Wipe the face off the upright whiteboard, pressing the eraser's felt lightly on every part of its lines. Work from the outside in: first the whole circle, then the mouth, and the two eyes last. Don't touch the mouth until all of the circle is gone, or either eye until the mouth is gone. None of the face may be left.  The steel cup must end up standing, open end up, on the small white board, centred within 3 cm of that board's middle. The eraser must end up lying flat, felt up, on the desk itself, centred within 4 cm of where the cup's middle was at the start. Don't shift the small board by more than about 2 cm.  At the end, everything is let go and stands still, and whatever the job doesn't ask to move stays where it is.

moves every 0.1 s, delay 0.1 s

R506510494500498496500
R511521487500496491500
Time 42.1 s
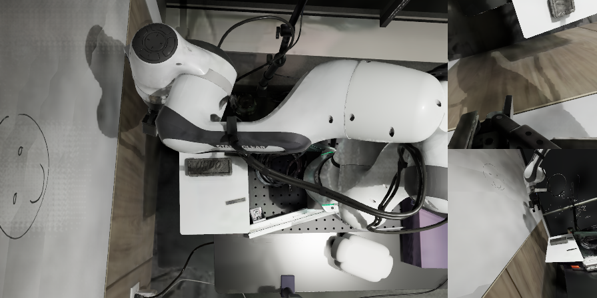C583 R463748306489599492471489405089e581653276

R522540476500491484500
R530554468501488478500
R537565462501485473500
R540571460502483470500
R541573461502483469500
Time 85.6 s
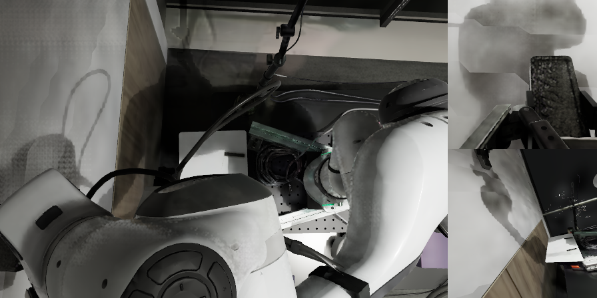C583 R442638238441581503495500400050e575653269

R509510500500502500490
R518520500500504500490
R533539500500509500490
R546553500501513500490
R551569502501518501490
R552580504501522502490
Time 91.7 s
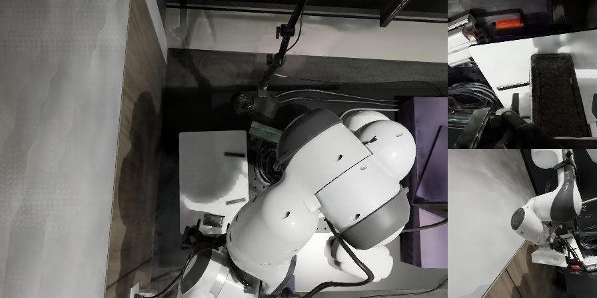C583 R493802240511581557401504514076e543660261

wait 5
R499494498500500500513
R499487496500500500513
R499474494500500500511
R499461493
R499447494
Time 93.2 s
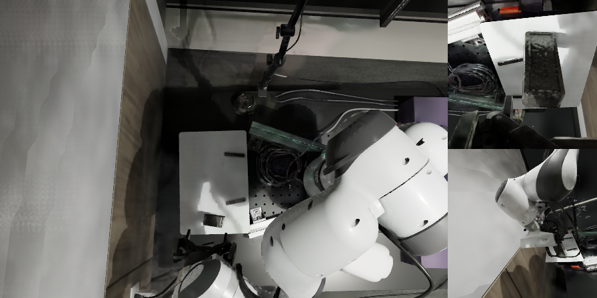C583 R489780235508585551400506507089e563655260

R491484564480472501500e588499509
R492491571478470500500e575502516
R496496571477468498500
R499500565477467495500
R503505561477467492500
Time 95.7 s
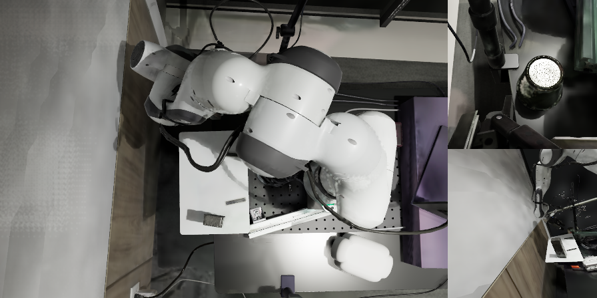C583 R507812328567574488485498401089e526673288

R505503508502499497500
R506503508502499497500
R506503507502499497500
R506503506502499497500
R504503504502500497500
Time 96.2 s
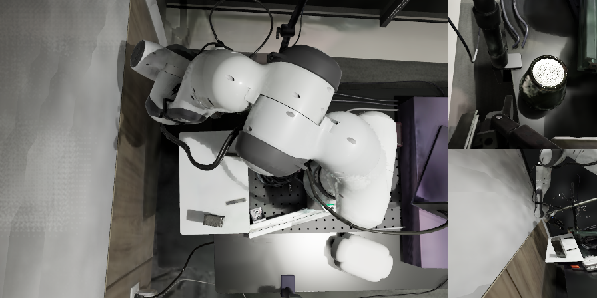C583 R507812329567573488485498401089e526673289

R502502502502500498500
hold
hold
hold
R500498500
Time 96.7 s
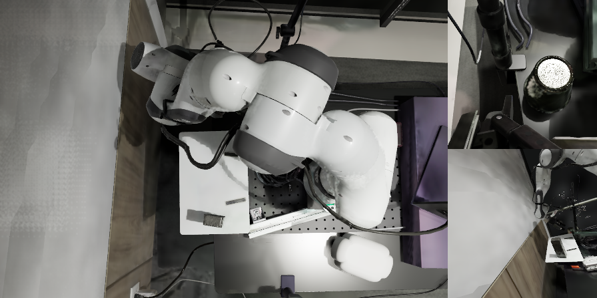C583 R508814331568572490486500401089e525674289

R501498500
R501498500
R501498500
R501498500
R501498500
R501498500
R504502499
R507506498
R514513497
R520519495
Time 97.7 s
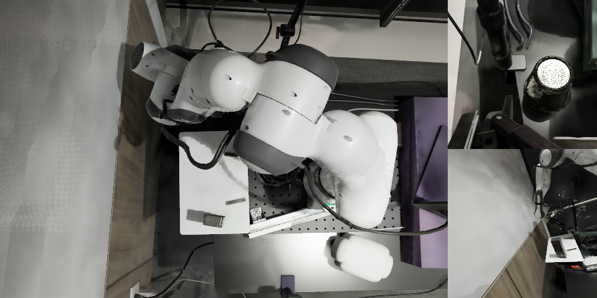C583 R508814330569572490486500401089e525674290

R523525494
R523528494
R521526495
R518523496
R514519497
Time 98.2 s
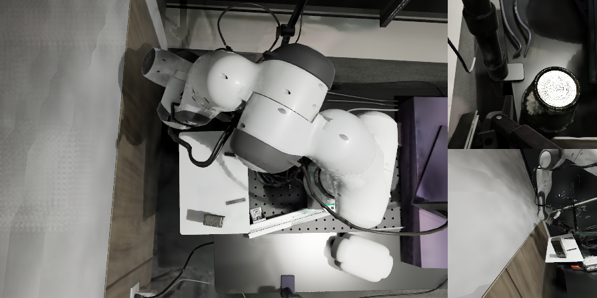C583 R515820329570571490486499401089e524675290

R511516498
R508513499
R506511499
R504509499
R503507499
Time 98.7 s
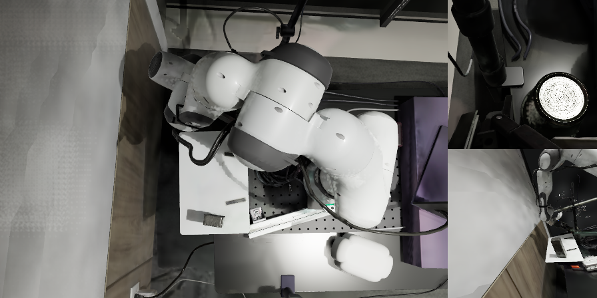C583 R518823328570571490486499401089e523676291

R502507500501500502460
R502507500501500502460
R502505499501500502460
R502504499500500501460
R501502499500500501460
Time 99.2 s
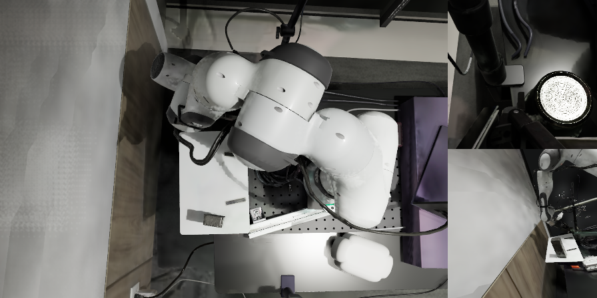C583 R519825328569572490486500401064e523676291

R501501499500500500460
R501501499500500500460
R501501499500500500460
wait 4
R497493500
R494485500
R491471501
R488458501500500501490
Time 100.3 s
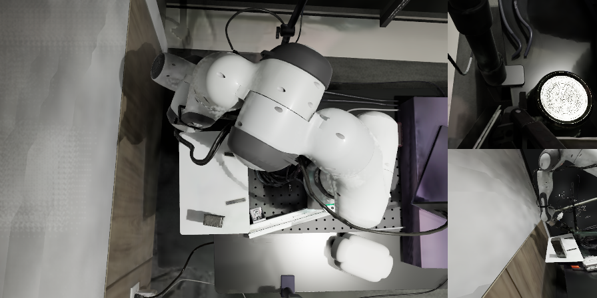C583 R519825328569572491486500401063e524676291

R483446498500496503490
R479440495499493505490
R473445489499485510490
R470452483498479513490
R467462477496472517490
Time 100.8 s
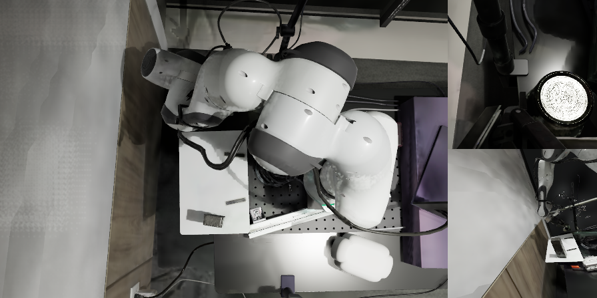C583 R511812329564577497494501400063e532668288

R464470475495468520490
R464475474493467522490
R465477475492466522490
R467478476490466522490
R468479476488466522490
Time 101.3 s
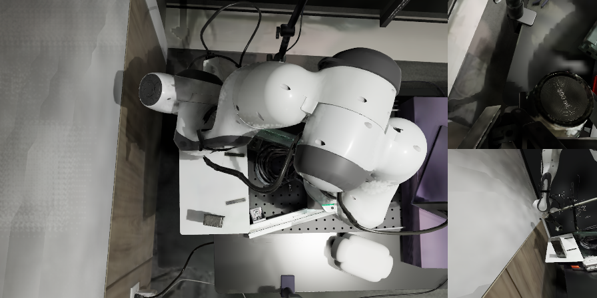C583 R497806322542590512528500404063e546660283

R470480476486467522490
R471481475484468522490
R474482473480469521490
R476484473479470520490
R479486474477470519490
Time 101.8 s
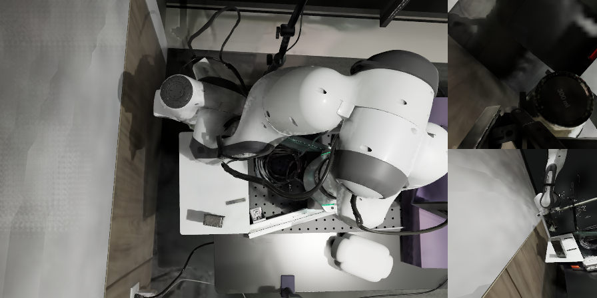C583 R484802312508600504567498426063e558655280

R481488474476471519490
R484491472473472519490
R486492469471472519490
R491495465468473517490
R491496464465474516490
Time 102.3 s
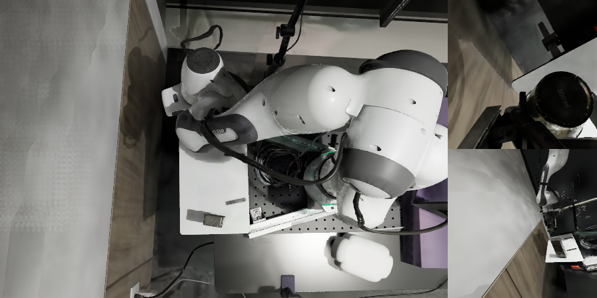C583 R481801303491596474588495452063e559655281

R491498465463477515490
R492500468462480515490
R494504471463485514490
R495507473464488513490
R492511480471492511490
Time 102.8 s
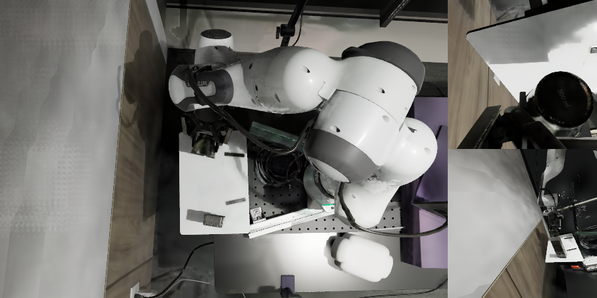C583 R487802289491574434597491478063e550659286

R488513486477494510490
R483512492484496509490
R479509494489498508490
R477504497493499508490
R476500498494499508490
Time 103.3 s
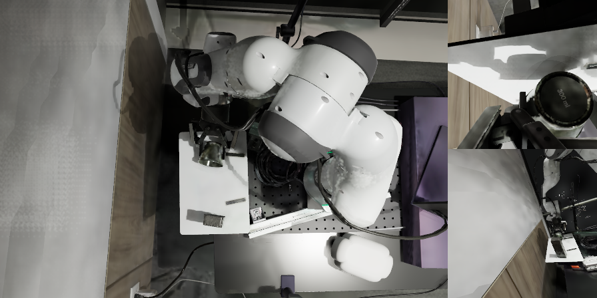C583 R491810285493559420598490485063e536667293

R476496499495500508490
R477495500496500507490
R479495500496500507490e497505509
R479495500496500507490e497505508
R480495501497500507490
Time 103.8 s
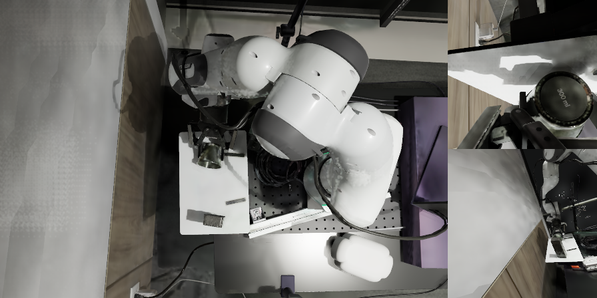C583 R490812284493557418599491486063e534669294

R481495503498500506490
R482494503498500506490
R483494501498500505490
R488495499497500504490
R494496498497500502490
